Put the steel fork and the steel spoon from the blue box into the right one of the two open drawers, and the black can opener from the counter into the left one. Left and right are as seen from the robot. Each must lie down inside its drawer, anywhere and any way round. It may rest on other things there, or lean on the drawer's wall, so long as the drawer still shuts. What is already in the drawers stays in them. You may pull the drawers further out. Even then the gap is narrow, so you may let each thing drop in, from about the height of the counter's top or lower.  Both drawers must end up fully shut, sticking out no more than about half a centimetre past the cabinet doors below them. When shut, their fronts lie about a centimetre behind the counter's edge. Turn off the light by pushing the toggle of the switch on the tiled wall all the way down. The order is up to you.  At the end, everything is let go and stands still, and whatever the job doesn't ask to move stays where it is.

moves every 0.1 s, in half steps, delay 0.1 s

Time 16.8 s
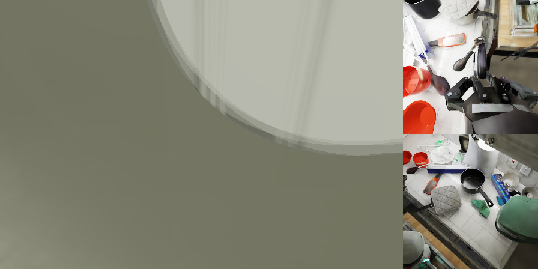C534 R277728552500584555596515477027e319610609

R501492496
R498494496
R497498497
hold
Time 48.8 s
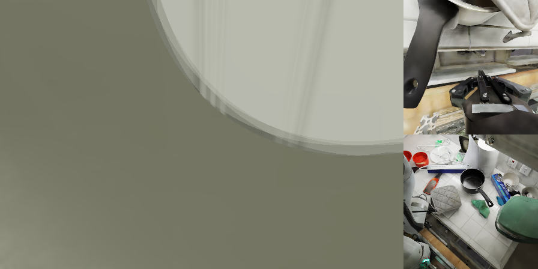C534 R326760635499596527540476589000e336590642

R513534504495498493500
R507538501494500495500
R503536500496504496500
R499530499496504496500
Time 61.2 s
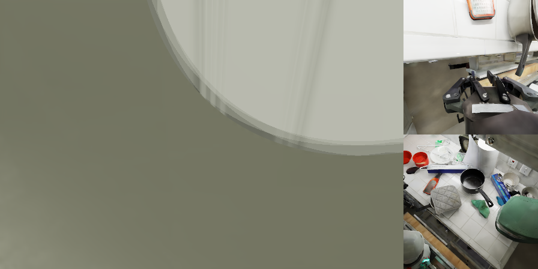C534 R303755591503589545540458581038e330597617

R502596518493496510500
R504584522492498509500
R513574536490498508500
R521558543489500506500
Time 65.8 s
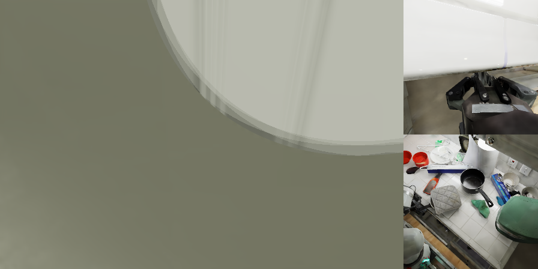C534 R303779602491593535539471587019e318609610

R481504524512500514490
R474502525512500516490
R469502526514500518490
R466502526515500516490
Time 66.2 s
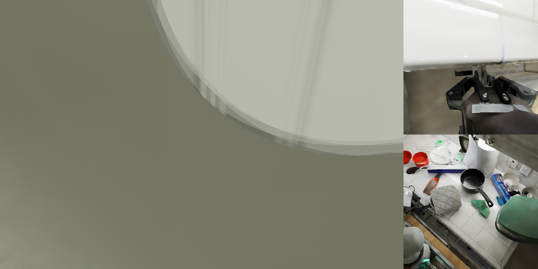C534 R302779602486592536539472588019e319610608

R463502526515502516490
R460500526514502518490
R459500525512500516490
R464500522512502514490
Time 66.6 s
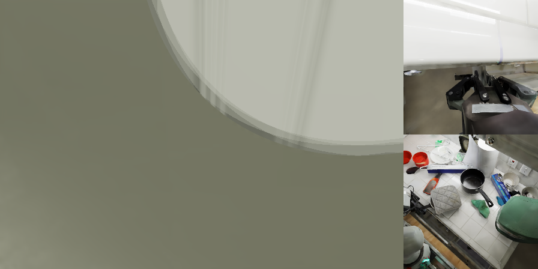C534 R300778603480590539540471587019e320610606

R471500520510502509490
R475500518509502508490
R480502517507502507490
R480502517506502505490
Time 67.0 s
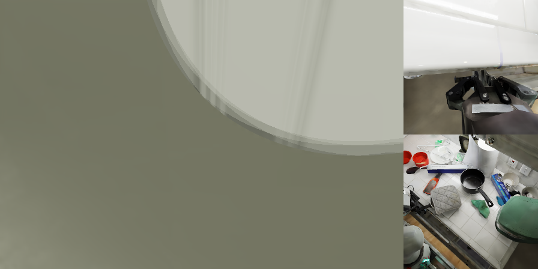C534 R299778604478589540541471587019e321610605

R480502517506502505490
R480502517506502505490
R481502515506502505490
R481502515506502505490
R482502516506502505490
R482502516506502505490
R482502516506502505490
R484502515506502505490
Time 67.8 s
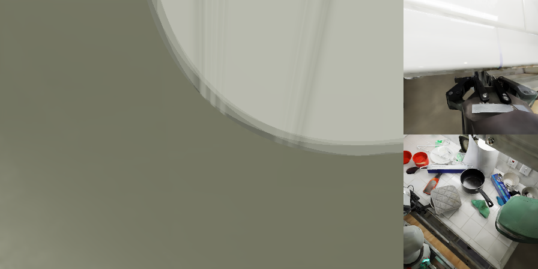C534 R298778604477589540541471587019e321610605

R484502515507502504490
R484502515507502504490
R484502515507502504490
R484502515507502504490
R484502515507502504490
R477500517509502508490
R471500520511502512490
R466500520512500516490
R466500520511500515490
R470500519509502511490
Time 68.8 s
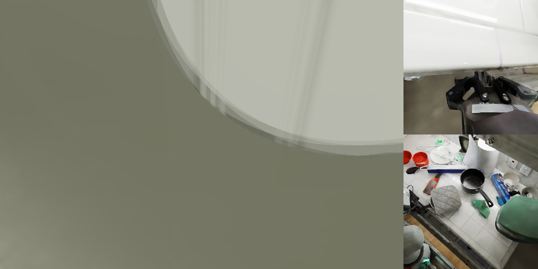C534 R297778605474587542541471586019e321611604

R474500517508502510490
R477500517506502508490
R478500515507502507490
R479500514506504505490
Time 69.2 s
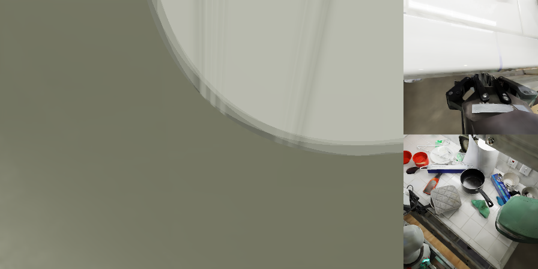C534 R296778605472586542541471586019e321611604

R481500515506504505490
R482500514506504505490
R482500514506504505490
R482500514506504505490
R482500514506504505490
R482500514506504505490
R482500514506504505490
R482500514506504505490
R482500514506504505490
R492500509503502503490
R503500503499502499490
R503500503499502499514
R503500503499502499512
R503500503499502499512
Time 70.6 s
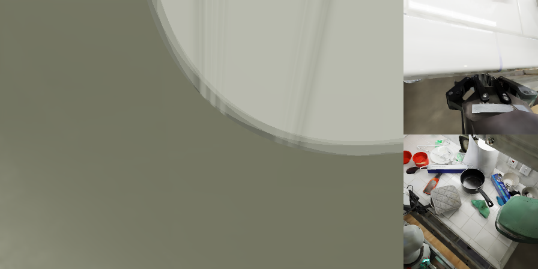C534 R296778605472586542541471586026e321611604

R501498501499502499505
R497494497
R497492494
R497492494
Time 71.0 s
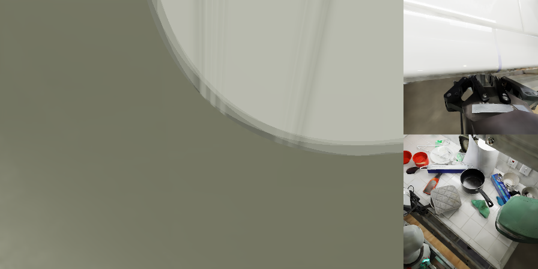C534 R297779606473586543542470586031e321612604

R497492494
R497492494
R497492494
R497492494
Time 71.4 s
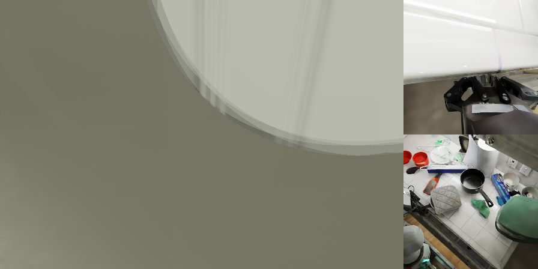C534 R297779606474587542543471586031e320611604

R504474487504500496500
R510456482507502490500
R517434475509508481469
R518418474510512477469
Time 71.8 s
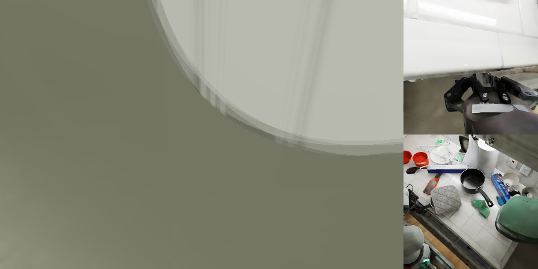C534 R297776602478588542543470585028e322608607

R526408475508514473472
R531404477508516470482
R547410481505520464492
R563418481501522460500
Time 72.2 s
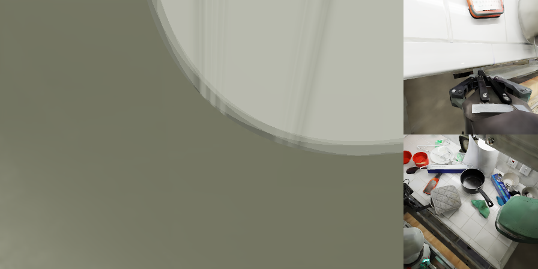C534 R299765596491589545546464581000e326602612

R577444489495524461500
R585466498491524459500
R580510518491520468500
R570544533493514475500
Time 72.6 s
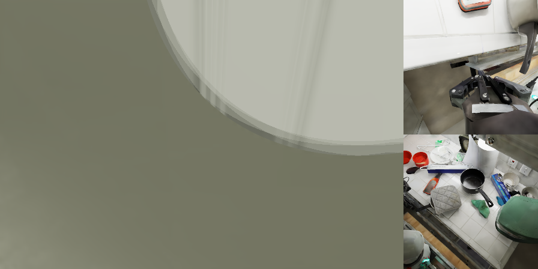C534 R306756592511590542549459577000e330597618

R553572531496508483500
R544592520496506486500
R529576510498502490500
R520558502500502494500
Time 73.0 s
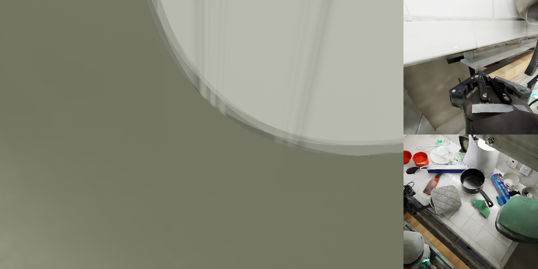C534 R313764597520590539549457576000e326599619

R494542503509496505500
R475536510515490516500
R458532513523486526500
R444530517527482533500
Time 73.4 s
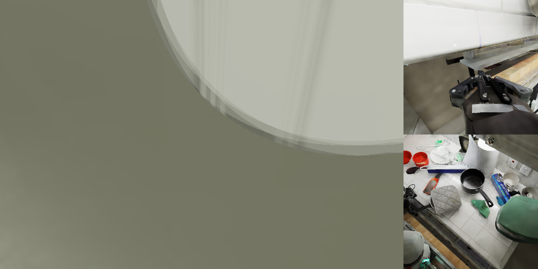C534 R312767599513590542548457576000e324602615

R436526520529482537500
R430524523532482537500
R442520520526488528500
R446520518524488527500
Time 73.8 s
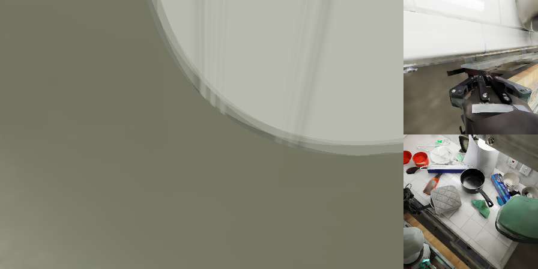C534 R305769601494585552548456576000e325604608

R449520518523490526500
R451518518523490526500
R458518516519492520500
R463516515518494516500
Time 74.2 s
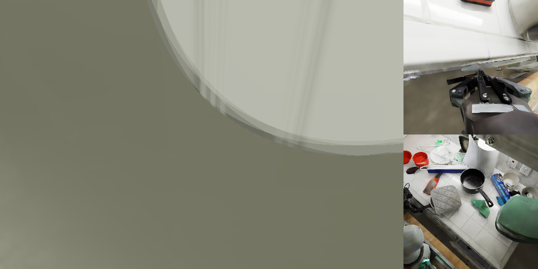C534 R301770603484581557548456576000e326606604

R465514515515496513500
R465514515513496512500
R464512516512498511500
R464512516512498511500
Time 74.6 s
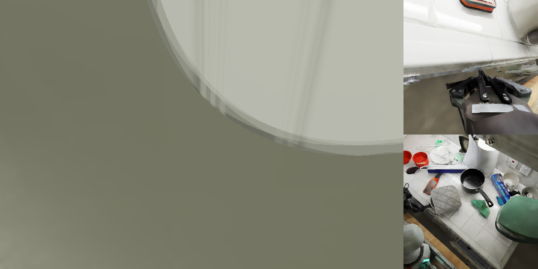C534 R299770603479578559548456576000e326608602

R468510514510500509500
R472510513510500509500
R479510511509500508500
R482510508509500508500
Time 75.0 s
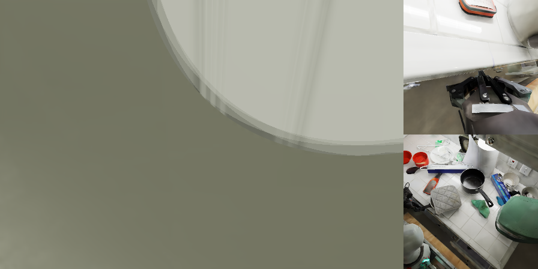C534 R297770604478577559549456575000e326609601

R483510509509498505500
R485510508509498505500
R485510508509500505500
R489508506504500504500
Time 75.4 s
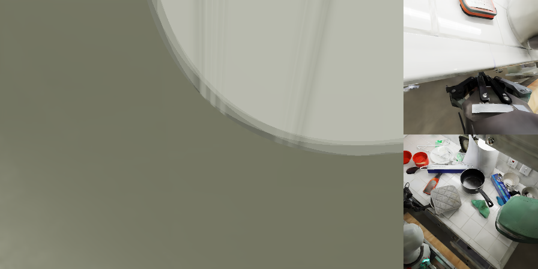C534 R296771605477576561549455575000e326609600

R493506505
R494502503
R494498503
R494496503
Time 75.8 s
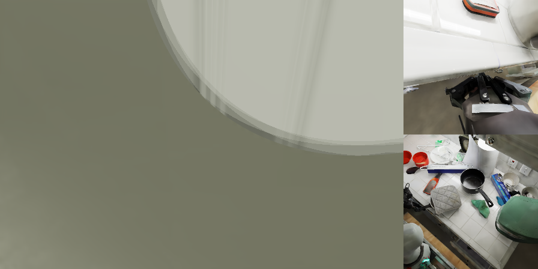C534 R295772605476574562549455574000e325611599

R494496503
R494496503
R494496503
R494496503
R494496503
R494496503
R494496503
R507472490490510496500
R516446477480520493500
R526416465468530487500
R539390457460536485500
R549372461454536483500
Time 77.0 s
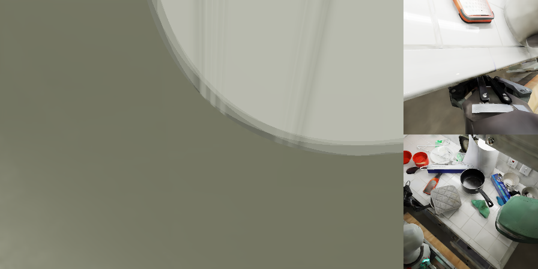C534 R295768602482579559556459572000e327607603

R550360472454538485500
R545352489456536490500
R543352501454536494500
R535356521456536501500
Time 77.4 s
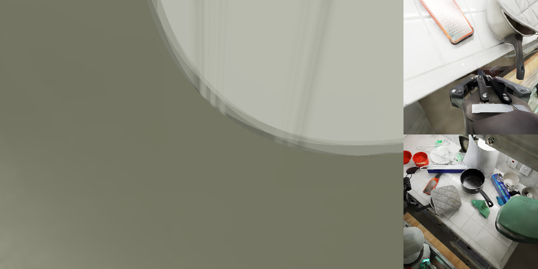C534 R297751597498589545570469565000e337594617

R527360538458538508500
R513370560463538518500
R502380572467538524500
R492396584475540528500
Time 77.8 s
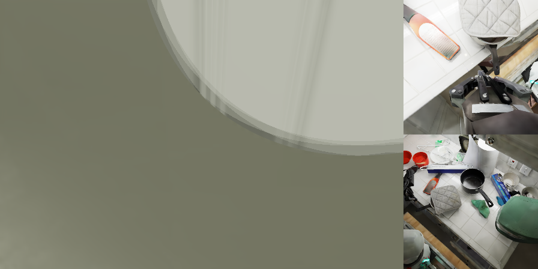C534 R295732602503595530583481552000e356583632

R488408588479540532500
R485426586486538533500
R484442580490538534500
R489460560494530530500
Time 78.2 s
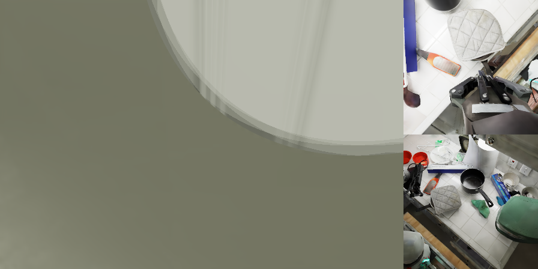C534 R290719616496597523594496534000e375581641

R485470562497530530500
R479474565499530531500
R482478559499526528500
R479482565499528528500
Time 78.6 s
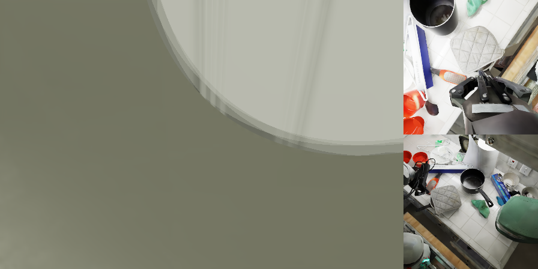C534 R285713626487596525598509518000e383582643

R475484569500530530500
R478486563500526527500
R475490566501528528500
R472492567501528528500
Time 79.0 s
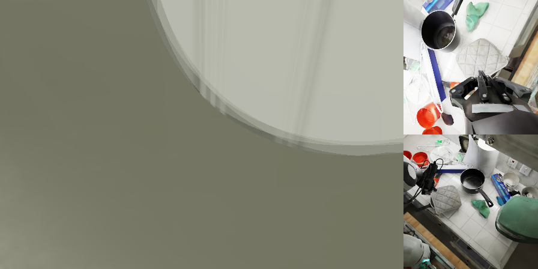C534 R278710639479593529598521502000e385582641

R475496561503526527500
R473500562503526527500
R469506564503528527500
R469510558500526524500
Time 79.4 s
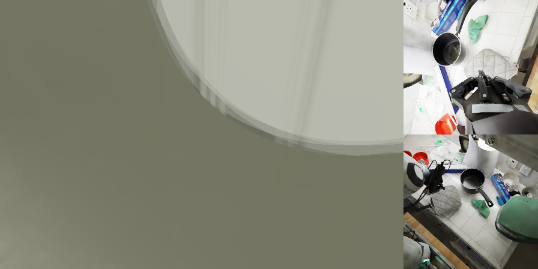C534 R273708650472589536594533490000e384582638

R465514560500528524500
R456514560500528524500
R453514558500526524500
R449516556498526523500
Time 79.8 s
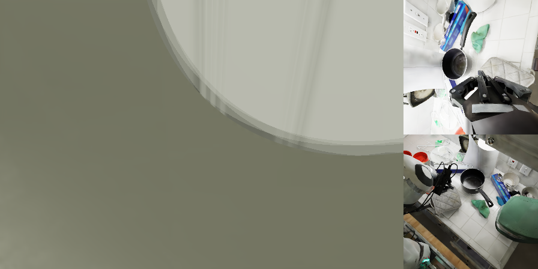C534 R269708663467584544586545478000e379582635

R446516557496524523500
R443516557494524524500
R458516532492516517500
R456516531490516518500
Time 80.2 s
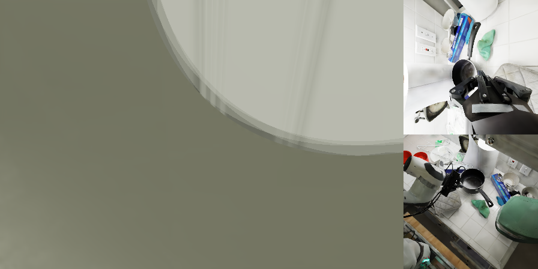C534 R261707677464578552575557467000e369581638

R452514532490516518500
R446510545491520522500
R454512534490516518500
R452514538490516518500
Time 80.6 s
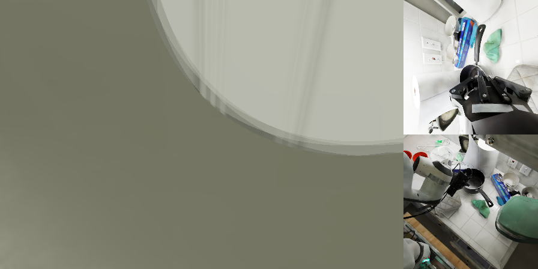C534 R256707684462575554567563461000e363582641

R450512544490516518500
R446510554490520520500
R454510542491516516500
R453512544491516519500
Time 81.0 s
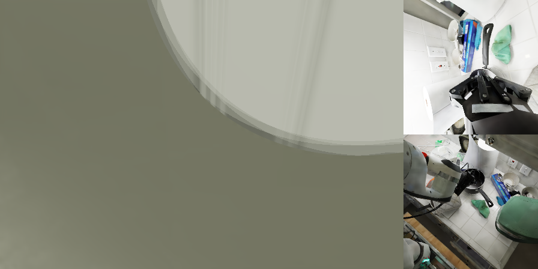C534 R249706694460572556556568453000e356583647

R449510545491516519500
R445508552491518522500
R453510541490514518500
R450510541490514518500
